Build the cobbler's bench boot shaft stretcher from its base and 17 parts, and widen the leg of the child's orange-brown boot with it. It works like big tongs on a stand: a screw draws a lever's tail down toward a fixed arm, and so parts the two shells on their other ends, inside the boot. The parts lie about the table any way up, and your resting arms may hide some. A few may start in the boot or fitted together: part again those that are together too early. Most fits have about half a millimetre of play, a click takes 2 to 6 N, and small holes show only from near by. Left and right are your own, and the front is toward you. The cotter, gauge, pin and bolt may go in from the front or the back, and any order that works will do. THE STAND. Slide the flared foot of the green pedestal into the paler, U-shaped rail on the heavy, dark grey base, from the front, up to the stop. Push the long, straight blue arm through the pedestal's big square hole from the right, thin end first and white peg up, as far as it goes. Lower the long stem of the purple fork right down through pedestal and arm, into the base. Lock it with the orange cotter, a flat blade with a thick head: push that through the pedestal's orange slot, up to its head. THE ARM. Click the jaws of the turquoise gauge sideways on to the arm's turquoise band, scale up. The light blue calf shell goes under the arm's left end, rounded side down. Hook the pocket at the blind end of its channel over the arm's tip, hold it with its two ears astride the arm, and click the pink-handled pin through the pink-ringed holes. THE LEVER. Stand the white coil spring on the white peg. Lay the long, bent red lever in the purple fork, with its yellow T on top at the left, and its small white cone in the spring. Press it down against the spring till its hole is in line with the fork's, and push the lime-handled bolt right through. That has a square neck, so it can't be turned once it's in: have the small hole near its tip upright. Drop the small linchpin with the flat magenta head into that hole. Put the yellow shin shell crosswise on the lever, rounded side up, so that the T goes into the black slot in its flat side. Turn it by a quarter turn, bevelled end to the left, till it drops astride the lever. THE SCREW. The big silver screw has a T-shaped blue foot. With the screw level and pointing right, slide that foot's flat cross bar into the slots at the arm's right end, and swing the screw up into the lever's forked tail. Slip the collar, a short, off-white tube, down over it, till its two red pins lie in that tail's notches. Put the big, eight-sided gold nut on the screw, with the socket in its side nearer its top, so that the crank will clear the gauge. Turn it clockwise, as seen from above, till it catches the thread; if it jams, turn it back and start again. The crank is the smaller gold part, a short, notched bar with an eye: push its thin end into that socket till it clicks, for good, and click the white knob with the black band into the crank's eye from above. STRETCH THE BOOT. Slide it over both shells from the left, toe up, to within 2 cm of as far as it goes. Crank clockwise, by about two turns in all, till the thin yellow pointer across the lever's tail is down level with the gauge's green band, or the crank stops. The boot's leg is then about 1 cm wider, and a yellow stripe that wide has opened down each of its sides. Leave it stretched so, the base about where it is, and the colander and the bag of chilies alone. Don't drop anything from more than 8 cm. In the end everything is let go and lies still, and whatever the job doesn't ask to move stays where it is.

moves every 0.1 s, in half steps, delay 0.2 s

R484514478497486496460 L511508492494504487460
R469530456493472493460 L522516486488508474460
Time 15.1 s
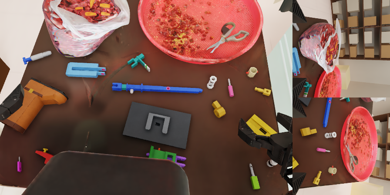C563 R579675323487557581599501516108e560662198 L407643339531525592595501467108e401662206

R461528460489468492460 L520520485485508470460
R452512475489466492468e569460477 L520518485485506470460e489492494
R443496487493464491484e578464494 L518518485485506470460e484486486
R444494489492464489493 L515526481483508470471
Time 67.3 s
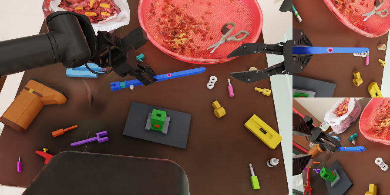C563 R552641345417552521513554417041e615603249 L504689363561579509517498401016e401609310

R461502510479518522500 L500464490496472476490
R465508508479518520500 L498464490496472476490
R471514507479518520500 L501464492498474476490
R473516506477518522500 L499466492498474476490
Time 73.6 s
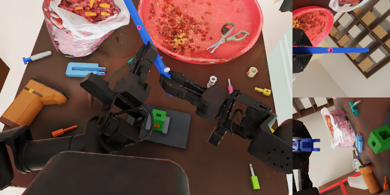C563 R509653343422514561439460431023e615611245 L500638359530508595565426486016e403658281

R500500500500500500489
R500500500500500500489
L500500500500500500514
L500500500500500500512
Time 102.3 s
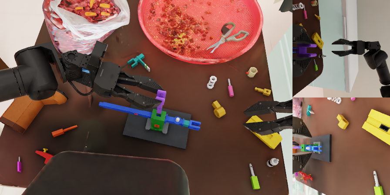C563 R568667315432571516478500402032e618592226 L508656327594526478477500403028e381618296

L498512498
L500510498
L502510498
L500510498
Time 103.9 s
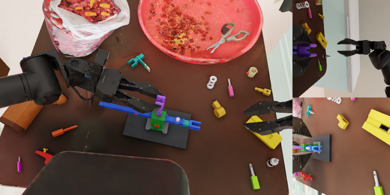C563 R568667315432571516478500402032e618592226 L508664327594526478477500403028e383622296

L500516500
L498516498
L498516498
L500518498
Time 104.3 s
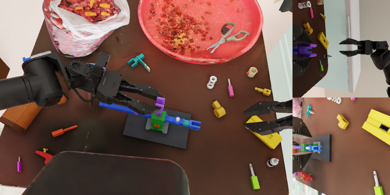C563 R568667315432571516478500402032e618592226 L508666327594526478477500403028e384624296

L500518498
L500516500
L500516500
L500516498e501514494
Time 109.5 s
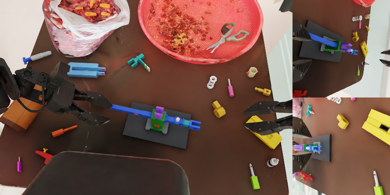C563 R568667315432571516478500402032e618592226 L468681325579561493499490400042e361612274

L442498491501486530500
L440500491499486531500
L438500492499484531500
L438500492501484532500
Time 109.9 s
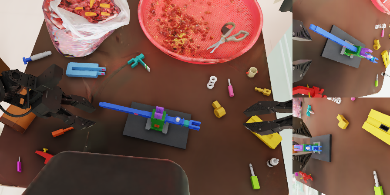C563 R568667315432571516478500402032e618592226 L454684323563578500513489401042e357607268

L438502490499486533500
L438506492499486531500
L434508492500486528500
L461502494501492518500
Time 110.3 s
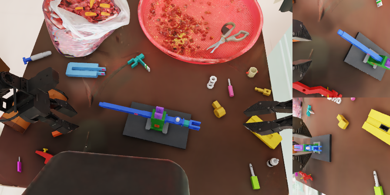C563 R568667315432571516478500402032e618592226 L440686321542591504528492404042e355604265

L463506496500492514500
L450516494499492518500
L448518492499492518500
L471508494500496510500
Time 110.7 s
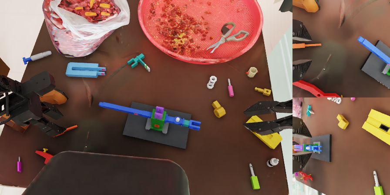C563 R568667315432571516478500402032e618592226 L428689319526596506536496407042e355603264

L485516496499498506500
L490524500499498504500
L491528497499498504500
L494522499
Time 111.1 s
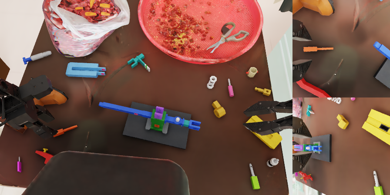C563 R568667315432571516478500402032e618592226 L422692319519598507539499408042e355604264

L497516496500500502500
L498514498
L498512498498498500500
L498512500
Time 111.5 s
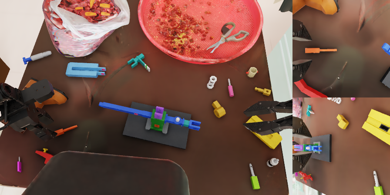C563 R568667315432571516478500402032e618592226 L420697318516599507541500409042e355605264

L498512500500500502500
L498510500
L500506500
hold
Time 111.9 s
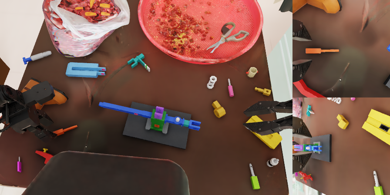C563 R568667315432571516478500402032e618592226 L419699318514599506542500409042e356605265

L504500499
L504498501
L504498501
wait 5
L504512501
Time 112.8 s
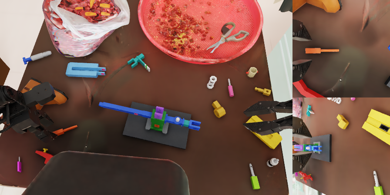C563 R568667315432571516478500402032e618592226 L419700318514599506541500409042e356605265

L506522501502498502500
L506526497
L501516496
L499514496
L500514498
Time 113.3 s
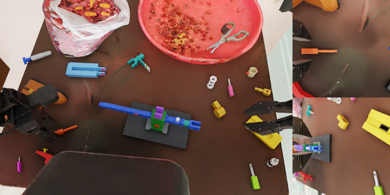C563 R568667315432571516478500402032e618592226 L420703319514599508542501409042e356606267

L500516498
L500516500
L500516498
L500514498
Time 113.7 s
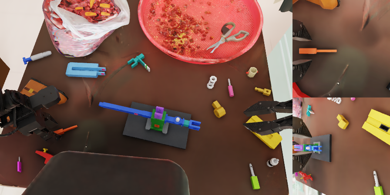C563 R568667315432571516478500402032e618592226 L421705319514599508542501409042e357607267

L500510498
L500504498
hold
hold
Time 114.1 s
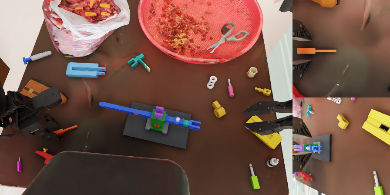C563 R568667315432571516478500402032e618592226 L421707319514599508542501409042e357608268

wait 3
L500502498500500500463
L500500498500500500463
L500500498500500500473
L500500500500500500492
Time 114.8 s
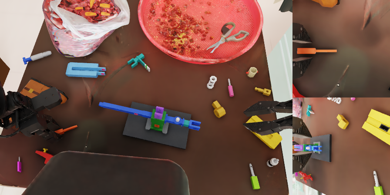C563 R568667315432571516478500402032e618592226 L421708319514599508542501409023e357608268

L498500500500500500494
L498500500500500500494
L498500500500500500494
hold
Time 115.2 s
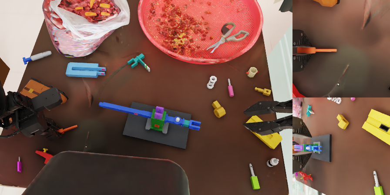C563 R568667315432571516478500402032e618592226 L421708319514599508542501409013e357607268

hold
L507456503
L515414504498498498490
L541420516497494494490
L557448515493490493490
L559464513491490491490
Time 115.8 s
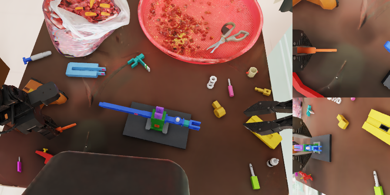C563 R568667315432571516478500402032e618592226 L422700318514599505543499410013e357606268

L560476509489488492490
L564486496487486494490
L565490490487486494490
L565492488489484496490
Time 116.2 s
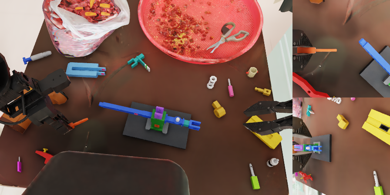C563 R568667315432571516478500402032e618592226 L436692318520598497551487415013e362606279

L567494485491482497490
L564496482491482497490
L562498482494482499490
L564498480496480501490
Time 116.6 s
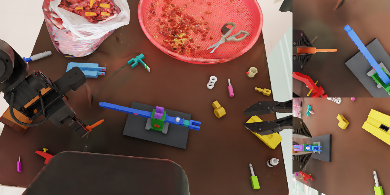C563 R568667315432571516478500402032e618592226 L449690314524597493559479422013e367607286

L565498476498480502490
L567500473501480504490
L568500471503478506490
L558502473503482506490
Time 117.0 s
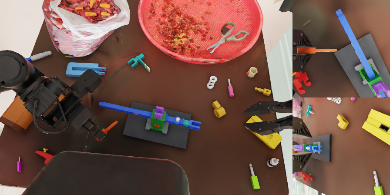C563 R568667315432571516478500402032e618592226 L464689310525597495573478435013e372609290

L560504470505482505490e529536520
L566504471509476507490e540546524
L554502467507484503490
L552506470509484503490
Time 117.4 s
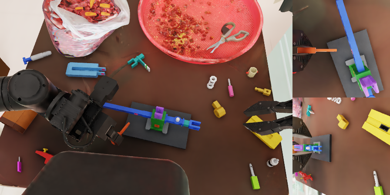C563 R568667315432571516478500402032e618592226 L476690307519598504584485448013e378613295

L561512474513476508490
L548508468505488505490
L542518469504490501490e557516527
L542526483511482504490e571518529
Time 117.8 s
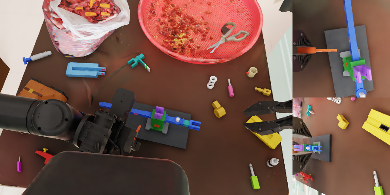C563 R568667315432571516478500402032e618592226 L487691303514598514592493461013e389622301

L542526471509488507490
L527518480505492503490
L521518495502494502490
L520516509502494502490e540478522
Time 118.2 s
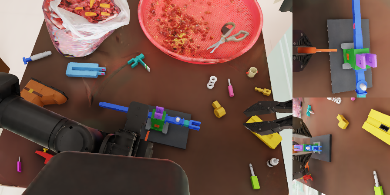C563 R568667315432571516478500402032e618592226 L494694300510597522595497470013e401626305

L520514509502496502490e541466526
L512508514507498503490
L511508508504498501490
L511508506502496502490e527474514
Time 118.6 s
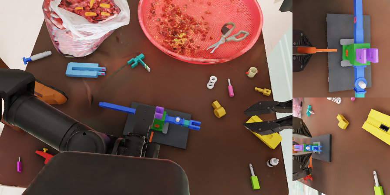C563 R568667315432571516478500402032e618592226 L498698300508597524597499474013e409624308

L511508504e531466517
L510504511504500501490
L510506511504498501490
L507504505e519482507
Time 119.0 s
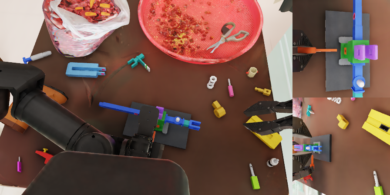C563 R568667315432571516478500402032e618592226 L501699301506597525597500476013e414621311

Le511480508
hold
hold
L504498497
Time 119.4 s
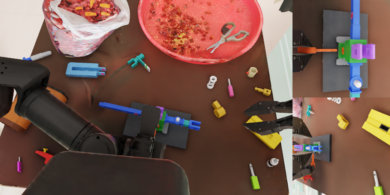C563 R568667315432571516478500402032e618592226 L501700302505596526597501478013e417618312

L504498497
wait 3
L501500506
L502500510
L502498516
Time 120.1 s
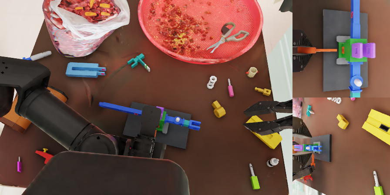C563 R568667315432571516478500402032e618592226 L502700302506596526597501477013e417618312

L503498518500498498490e509464509
L502498516e512458510
L498496514
L499500508
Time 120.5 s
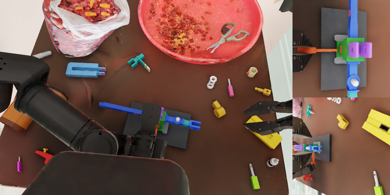C563 R568667315432571516478500402032e618592226 L502700304507597525597499478013e418615313

L499502508
L500502510e509478505
L500500510e511474504
L500498514
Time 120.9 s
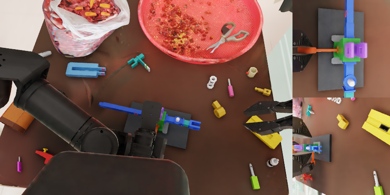C563 R568667315432571516478500402032e618592226 L503700305507597525597499477013e418612313

L500500512
L502500512
L502498512
L502498516
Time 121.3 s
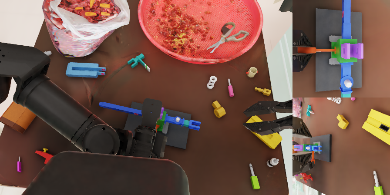C563 R568667315432571516478500402032e618592226 L503700307506596526597500477013e419608314

L503498518e507486503
L503498520e507484503
L503500520
L503500520
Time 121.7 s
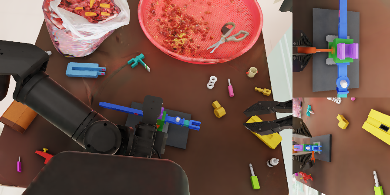C563 R568667315432571516478500402032e618592226 L503700309506597525597500477013e420607314

L505498517
L505498517
L505498517
L505498517
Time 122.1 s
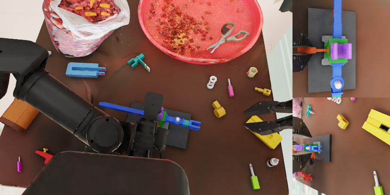C563 R568667315432571516478500402032e618592226 L504700312506597525597500477013e420606314

L505498517
L505498517
L503498518
L503498518
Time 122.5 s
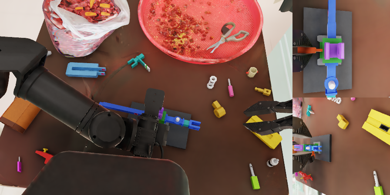C563 R568667315432571516478500402032e618592226 L504700314506596526597500477013e420605314

L502498516
L502498512
L504498510
L504498510
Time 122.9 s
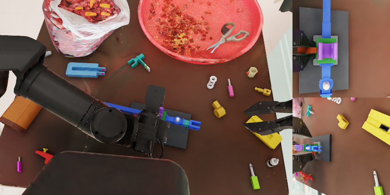C563 R568667315432571516478500402032e618592226 L505700317506596526597500477013e420605314

L502498510
L501496508
L502496510
L502496510
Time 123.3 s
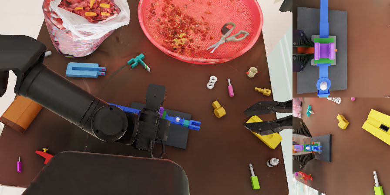C563 R568667315432571516478500402032e618592226 L505700318506596526597500477013e420604314

L501496508
L501496508e498508498
L501496508
L501498506
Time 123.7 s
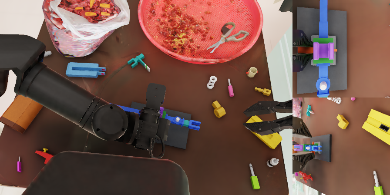C563 R568667315432571516478500402032e618592226 L505700318506597525597500477013e420604314

L501498506
L501498506
L501498506
L501498504502498500540
L500498502502498500540
L490460485500500500540
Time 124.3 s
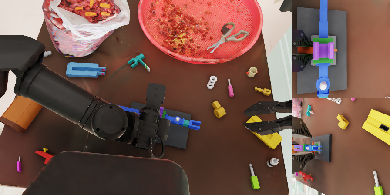C563 R568667315432571516478500402032e618592226 L505700318506597525597500477013e420605314

L482420475500502500534
L467424485501506496522
L448454494501508494512
L433470496501508496500
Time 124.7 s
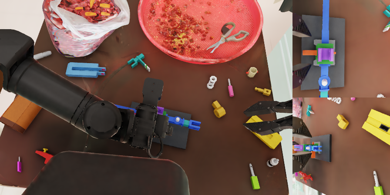C563 R568667315432571516478500402032e618592226 L503689317507596527597499478064e415600314

L458484492502506498500
L459488496502506498500
L443486501501510496500
L428482507503510495500
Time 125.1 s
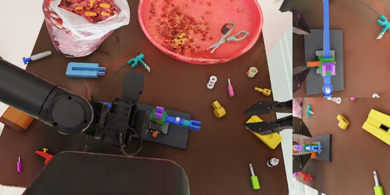C563 R568667315432571516478500402032e618592226 L493683318512595529596496473071e400595310

L456490501502506498500
L458490505502508500500
L445486511504514497500
L432482521505514495500e416502432
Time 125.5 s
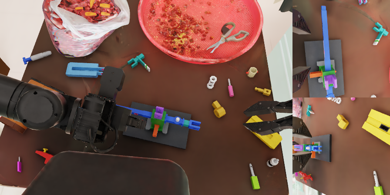C563 R568667315432571516478500402032e618592226 L483679320517594530594493467071e386592302

L457492509502508498500e451508457
L460490514502510500500
L449484522504520501500
L435482537506520501500
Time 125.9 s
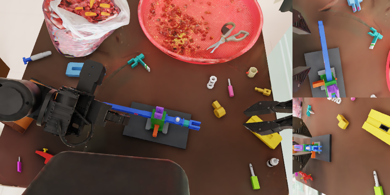C563 R568667315432571516478500402032e618592226 L473676323523592531591492458071e373592292

L437484538505524503500
L437486538503526508500
L454488531503518508500
L459490535501522508500
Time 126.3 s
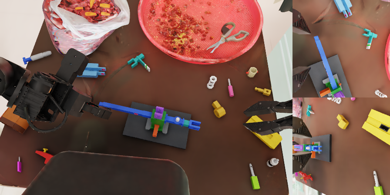C563 R568667315432571516478500402032e618592226 L462673329527592530583494444071e366590284

L455496537500532512500e508498511
L453498552500532514500e518496524
L463504548496532513500
L467512550496532515500
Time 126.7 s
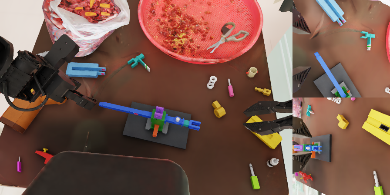C563 R568667315432571516478500402032e618592226 L451670338526593525568501427071e366588284

L473516549497532517500
L479526548495532517500
L482532553495530517500
L486542553492528515500
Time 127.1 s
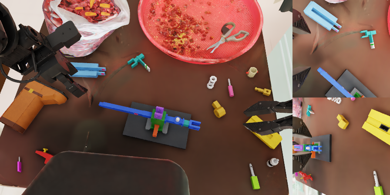C563 R568667315432571516478500402032e618592226 L445672349522596518547506412071e373585290

L490546552492528515500e552510547
L489538536494518513500e539514532
L497540535493516509500
L498542549494522511500
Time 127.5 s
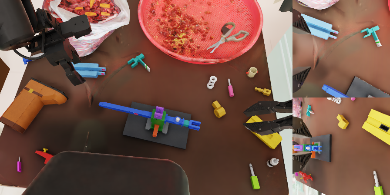C563 R568667315432571516478500402032e618592226 L443678361514598511527507404071e383585299

L495544543494520513500
L493544546494520513500
L494544550494522511500
L493544544494518511500
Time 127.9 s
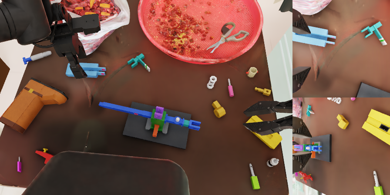C563 R568667315432571516478500402032e618592226 L443684371508599506511505401071e393587306

L493530521495508507500
L498530511497504505500
L495536509
L499538504499504504500e515534506
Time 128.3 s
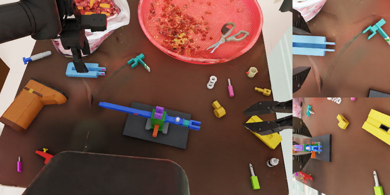C563 R568667315432571516478500402032e618592226 L443690379503600502500502400071e403592311

L497532505499504504500
L506526501
L502522502498504500500
L500520500
